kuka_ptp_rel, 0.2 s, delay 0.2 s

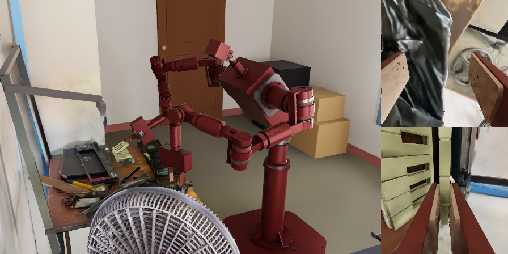R joints 30 60 -27 -102 4 70 23, 743 -352 76, 88 -3 -47, 46 -2 89, 5. L joints -32 79 -14 -70 -78 100 99, 687 251 116, -1 0 -100, -41 91 1, 48. Base. Head 0 63. Camera 1195 1594 876, -37 -86 -34, -92 39 0

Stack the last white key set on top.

R: PTP_REL {A1 -0.45, A2 0.13, A3 -0.04, A4 0.40, A5 -0.41, A6 -0.05, A7 0.21}
R: GRIP(0.0)
L: GRIP(48.1)
